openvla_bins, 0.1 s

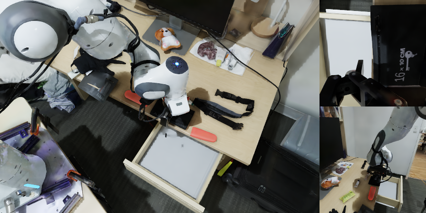R 46 40 1008, -2 48 88, 46 -77 44, 87. Camera 931, 0 -45 -89

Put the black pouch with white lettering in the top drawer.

128 128 129 128 128 129 254
